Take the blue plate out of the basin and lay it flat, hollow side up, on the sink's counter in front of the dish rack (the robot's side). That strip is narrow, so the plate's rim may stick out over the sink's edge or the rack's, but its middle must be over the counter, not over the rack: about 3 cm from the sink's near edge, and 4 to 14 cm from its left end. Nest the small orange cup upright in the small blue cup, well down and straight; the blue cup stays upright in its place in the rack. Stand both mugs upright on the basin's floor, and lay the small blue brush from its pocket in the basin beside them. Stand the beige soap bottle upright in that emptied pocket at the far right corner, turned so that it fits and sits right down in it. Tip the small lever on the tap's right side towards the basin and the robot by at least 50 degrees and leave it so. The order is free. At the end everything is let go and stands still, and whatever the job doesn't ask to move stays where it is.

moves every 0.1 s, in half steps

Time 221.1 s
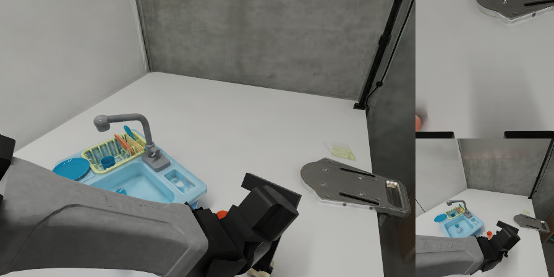C535 R523620322542566562581502442008

R463342541503508496493
R472356541503508494493
R458360548503512494493
R445380542499520498493
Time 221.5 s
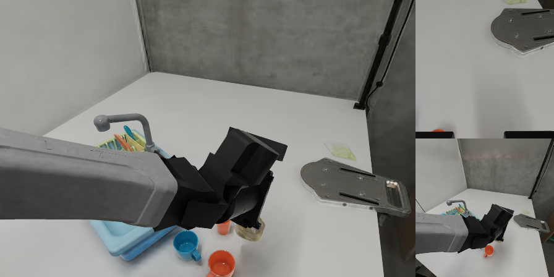C535 R518601333544562565582501443008

R435412539496524505493
R430428539496526505493
R429440537496526505493
R448460513494524506493
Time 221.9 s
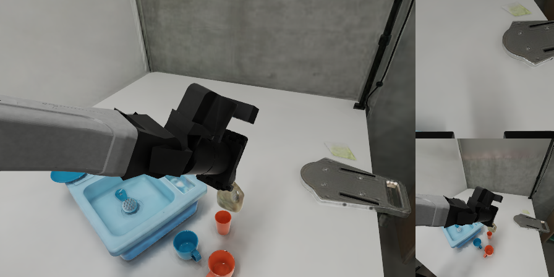C535 R508591344548561563579501439008

R450470509494524506493
R449472515496526505493
R441470521497528502493
R453466515498524501493
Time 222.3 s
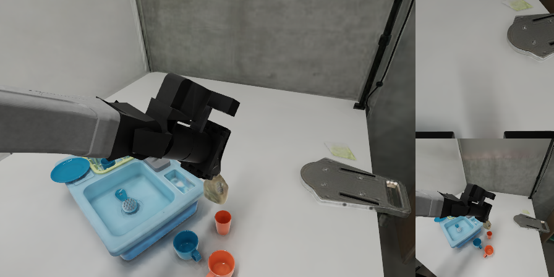C535 R501592351551563558574502433008

R445462524497522499493
R447458525499524498493
R446456530499526498493
R463454516499524498493
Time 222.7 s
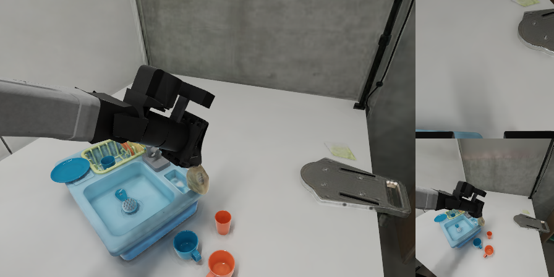C535 R491592358553565555571502430008

R461450524501522497493
R462446530503524496493
R460446536504526495493
R472456524503524496493
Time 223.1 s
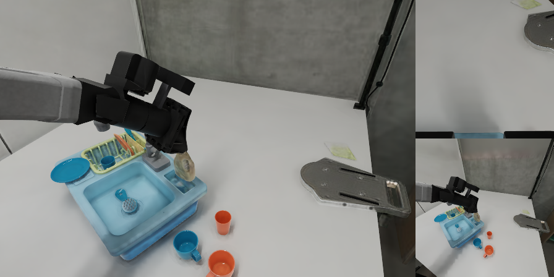C535 R484588366557563553567503426008

R473480517499520498493
R481502506496520500493
R483516503494520501493
R493520495491518500493
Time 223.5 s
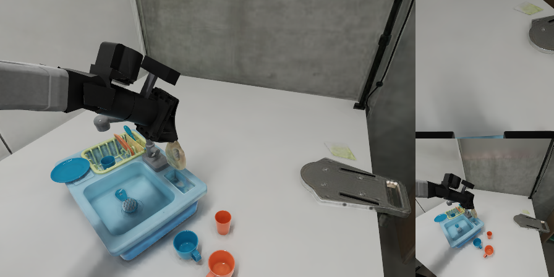C535 R479586371560561552564504423008

R502528487491514500493
R501528486491510500493
R504526486494510501493
R504528486496510500493
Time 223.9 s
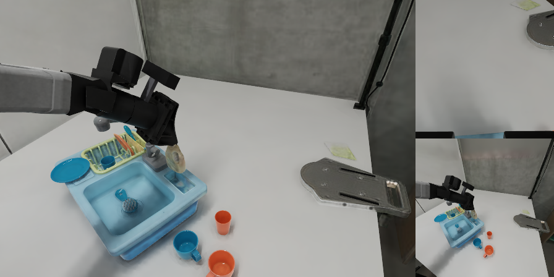C535 R479588371560562550562503422008

R504532486496508500493
R504534486495508498493
R504536486495508498493
R505534488495508498493
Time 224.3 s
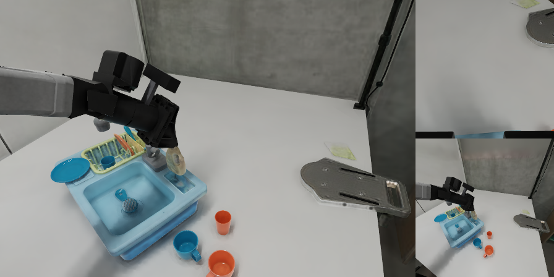C535 R479590371560562550562503421008

R503528489495508498493
R503524489495508498493
R503518489496506497493
R503518489497506499493
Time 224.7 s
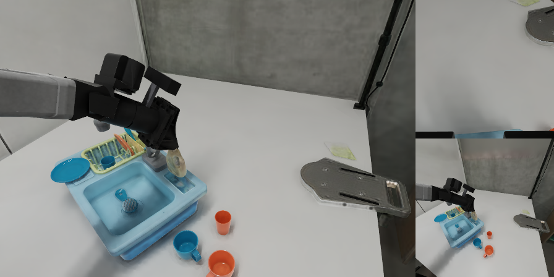C535 R479591371561562549561503421008

R503518489497506499493
R501516490496506500493
R501510493
R500506496
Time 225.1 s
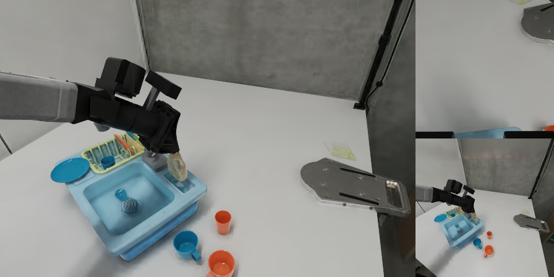C535 R479593370562563547559502420008

hold
hold
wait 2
R497508499
R496514497
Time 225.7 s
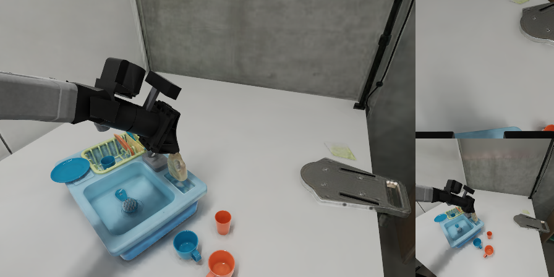C535 R479593370562563547559501419008

R498514497
R499516498497500502493
R501514502
R502510503
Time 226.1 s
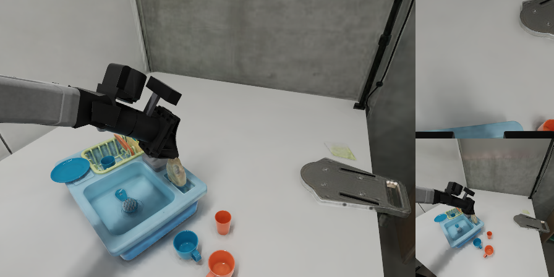C535 R479596369561565545559500419008

R502508503498500501493
R502508503
R502508503
R502512503
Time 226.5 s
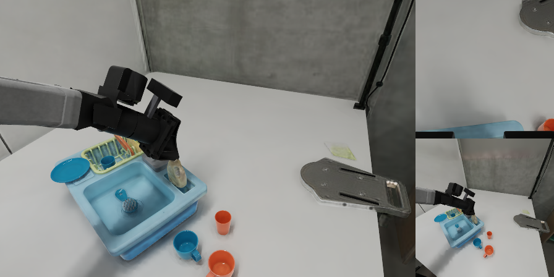C535 R479597369562565545559500419008

R503516505
R503516505
R503518505
R503514505502498499493
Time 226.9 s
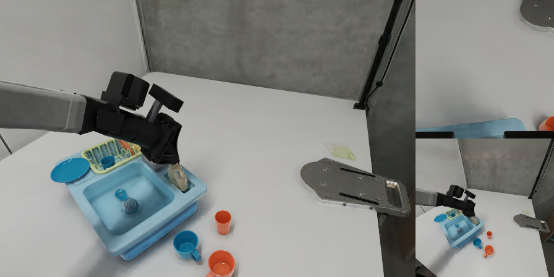C535 R479601369561566544559499419008

R504508507
R504510507
R504514507
R503516505
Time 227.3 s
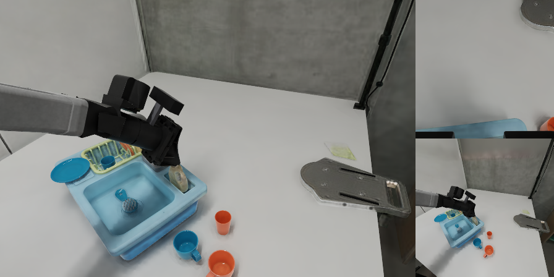C535 R479602369561565544559500419008

R503512505
R503504505
R503498505
R503496505
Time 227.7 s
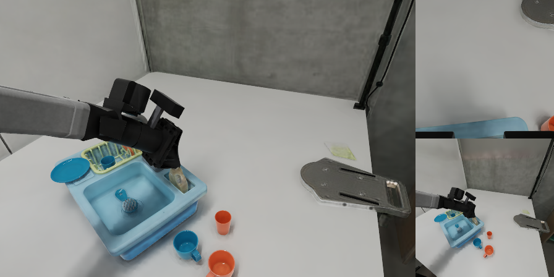C535 R479604369561566544559500419008

R503496505
R503496505
R502498503
hold
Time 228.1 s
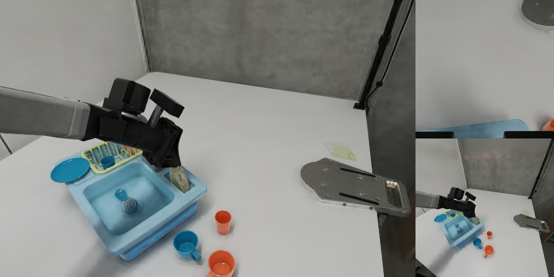C535 R479603369562565545559500419008

hold
hold
hold
R498502501500500500539
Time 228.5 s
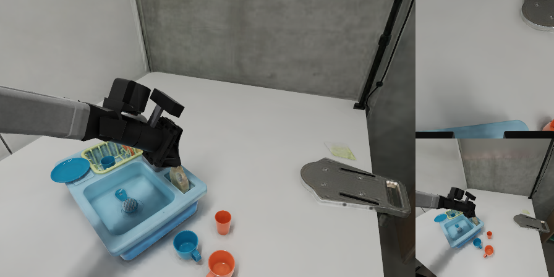C535 R479603370562564545559500419010

R498502501500498500539
R498500501500500500534
R499502498500500500513
hold
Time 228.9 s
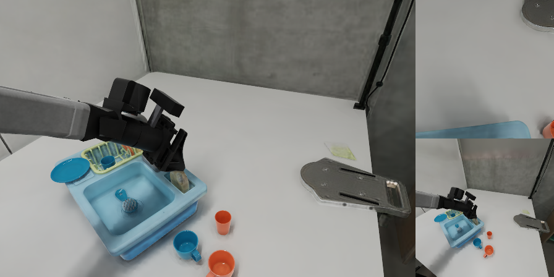C535 R479603370562564545559500419046

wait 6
R497488499
R495478498
R490470494
R486460492
R476448481
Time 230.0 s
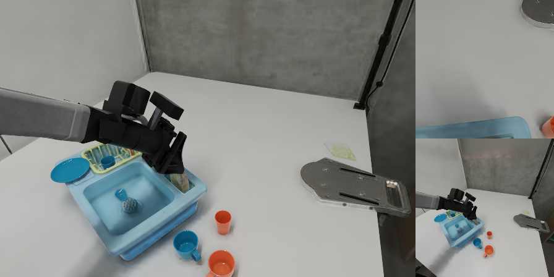C535 R478605369561565544559500419046

R469428476
R479414454502508503528
R497404440504518507528
R519422423502528512519
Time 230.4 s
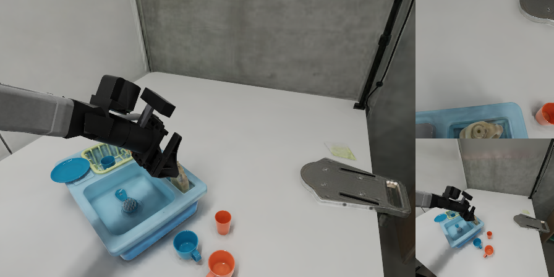C535 R474599364560567543558500419074

R533452406498536517500
R536478404495536519500
R533504402491538521500
R524514407490536524500
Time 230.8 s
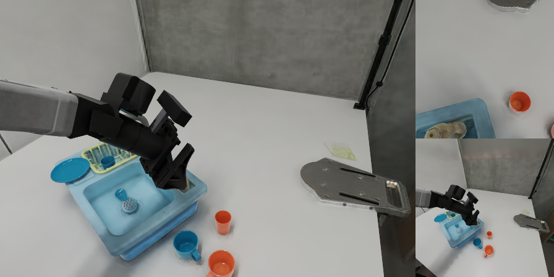C535 R481599352561573533545503411074

R520516413491534521500
R524524411493536520500
R527534409492536523500
R525542409492536523500
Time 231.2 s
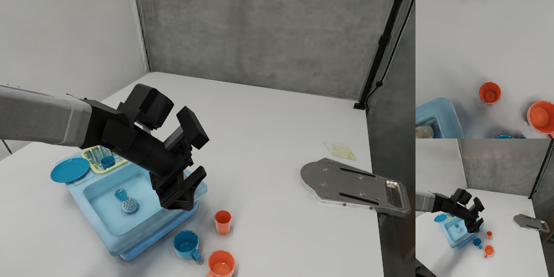C535 R487603341559578522530504405074

R523550409490534524500
R519562411489534526500
R513570413489532529500
R513570424489530526500
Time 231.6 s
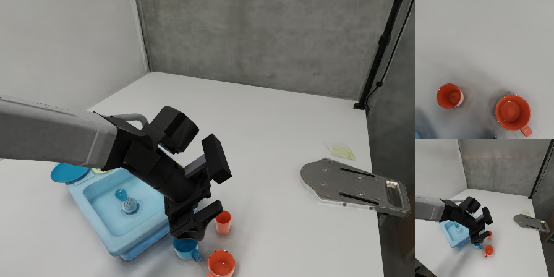C535 R492611329554583510514502401074

R515558441491524521500
R514544460495518516500
R515524478500514512500
R518512492504510507500
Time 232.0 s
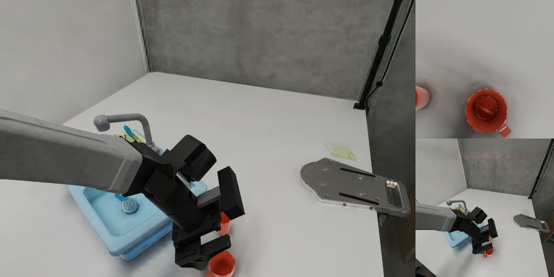C535 R494621321548588501506498400074

R521506500505508504500
R519508501504508503500
R517508502504506503500
R518506504503506501500
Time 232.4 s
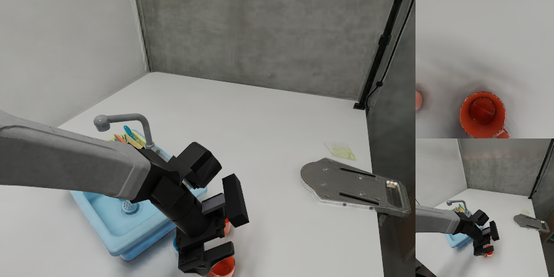C535 R494624320546589500505498400074

R522502506504506500500
R524500507506506499500
R526498506506506499500
R524494507505506497500
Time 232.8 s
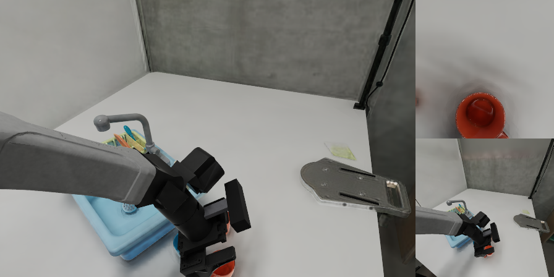C535 R495627320545589500504497400074

R523490508505506497500
R519486510507504496500
R520484512507504496500
R520484512507504496500
R519484510507504496500
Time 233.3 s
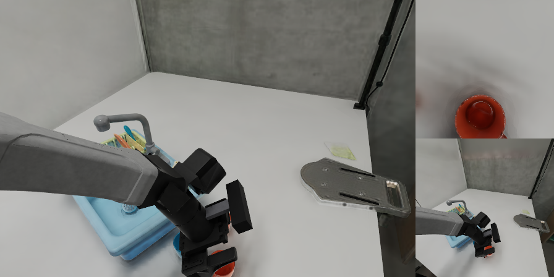C535 R496627320546589500504498400074

R517486509505504497500
R512492505
R505496502
hold
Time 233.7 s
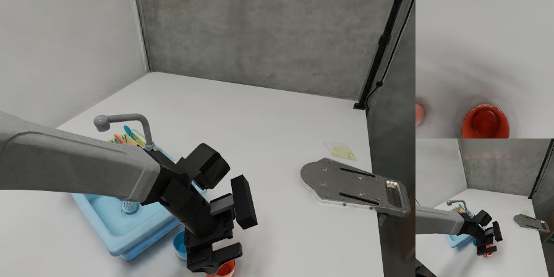C535 R498625321548588502502500400074

R494506497
R494506497
R495506496
R495504496
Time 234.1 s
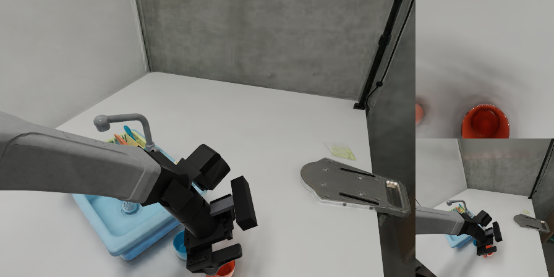C535 R498625321547588501502500400074

R496502497
R496502497
R496500497
R496500497
R496500497
R496500497
R496500497
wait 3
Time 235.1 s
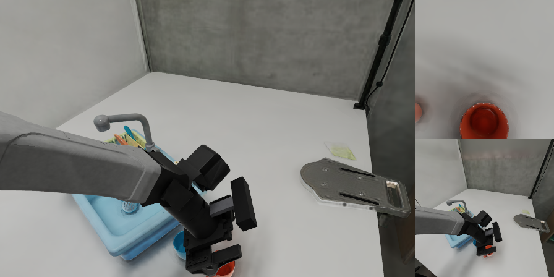C535 R498625321547588501502500400074

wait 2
R506508499
R515516498
R521524497
R529530498
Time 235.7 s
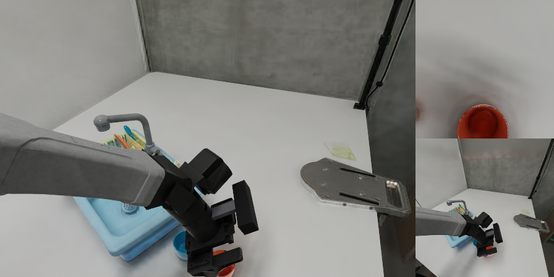C535 R498628320546589500501499400074

R531526499
R531520503
R526510506
R524506510503498494500
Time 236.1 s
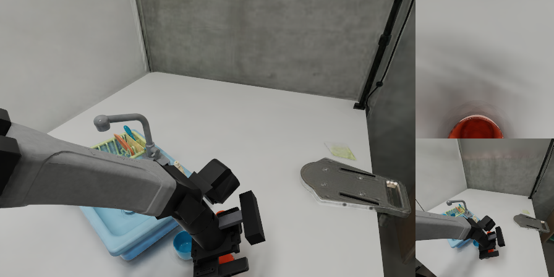C535 R500632319544590499500498400074

R524506510503496494500
R525508511503496494500
R525510509503496494500
R525510509503498494500
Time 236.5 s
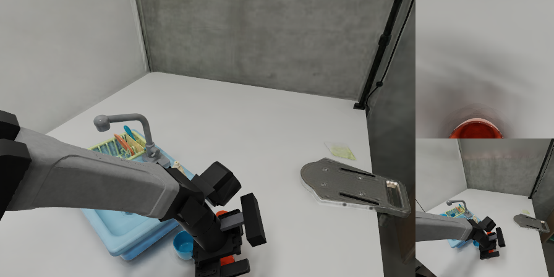C535 R501635319544590498500498400074

R526508511505498493500
R526504511505498493500
R525500511505496493500
R526496513505496493500
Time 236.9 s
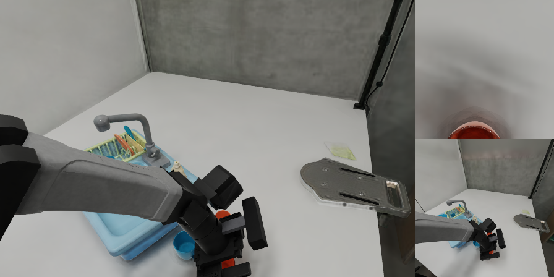C535 R502636319543590498500498400074

R524494514505496493500
R523494512505498493500
R519496510505498493500
R516498507503498494500
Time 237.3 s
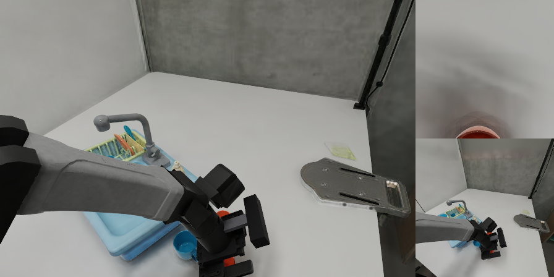C535 R503636320545589499501499400074

R513498507503498494500
R507500505
R504500503
hold
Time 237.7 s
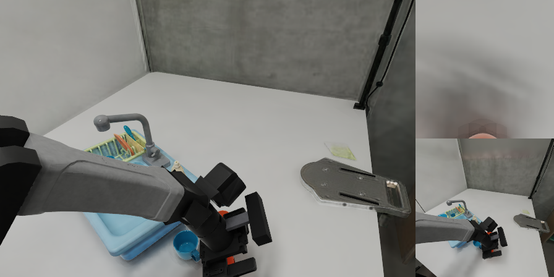C535 R505635321547588501501501400074

R496502497
R495504496
R495504496
R495502496
R495504496
R495504496
R495504496
R495504496
R495504496
R496502497
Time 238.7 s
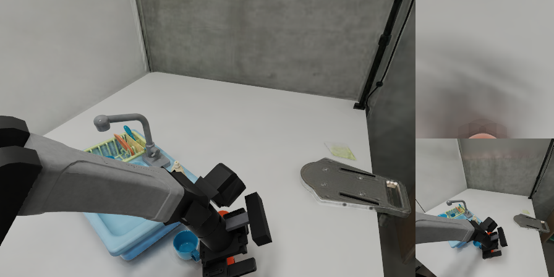C535 R505635321547588501501500400074

hold
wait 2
R497500499498500501495
R497500499498500501495
R497500499499500503495
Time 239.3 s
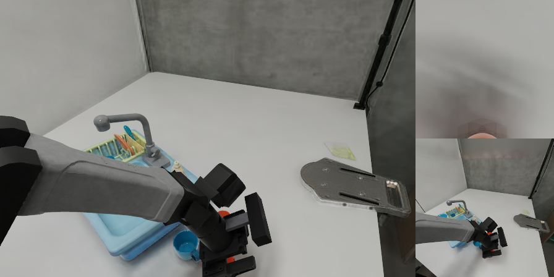C535 R505635320547588501501500400066

R497500499499500503490
R497500499499500503495
R497500499498500501490
R499500498498500501490
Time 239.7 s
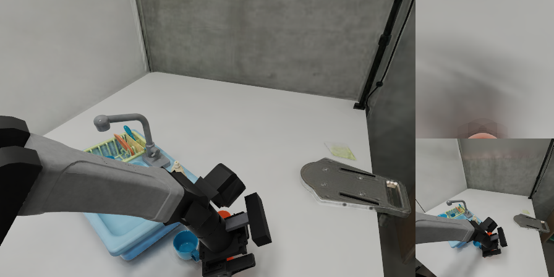C535 R505635320547588501501500400056

R499500498500500500495
R498500501500500500490
R497500499500500500490
R499500498500500500495
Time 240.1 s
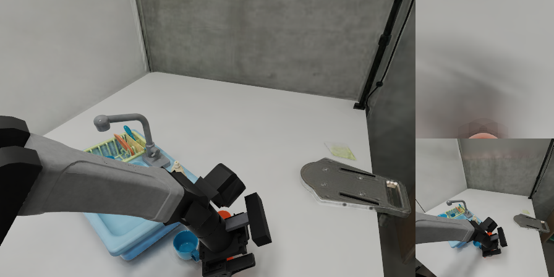C535 R505635320547588501501500400053

R499500498500500500490
R500500500500500500495
R499500498500500500495
R497500499500500500495
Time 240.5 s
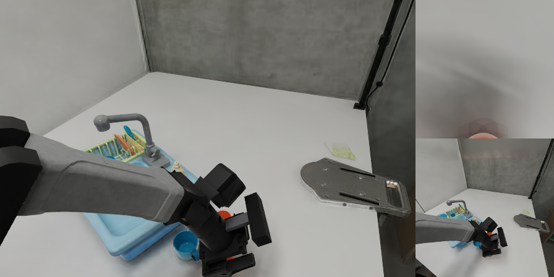C535 R505635320547588501501500400052

R497500499500500500505
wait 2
R499486498
R499470498
R494440501500498500500
R489410504500496500500
R473372513500488500500
R467338527503480496500
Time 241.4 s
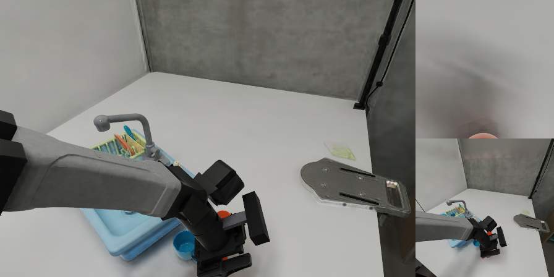C535 R501630318543590498503497400052

R480356530507482492500
R467354539507476492500
R448362538506470494500
R416374538502460499500
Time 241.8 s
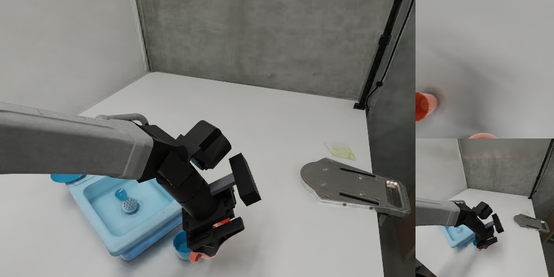C535 R496613323545589505514499401052

R398376547502452499500
R398402552505450497500
R404430553507452496500
R422454541505458497500
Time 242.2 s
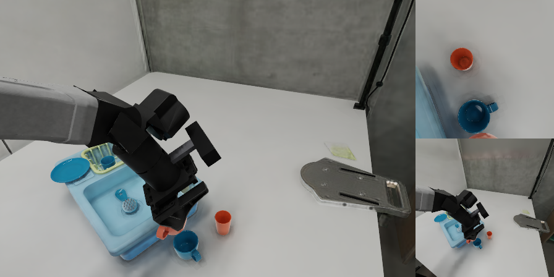C535 R479603329540590514537498407052

R431468541506460494500
R436468549510460492500
R444460552515462490500
R443452566520460487500
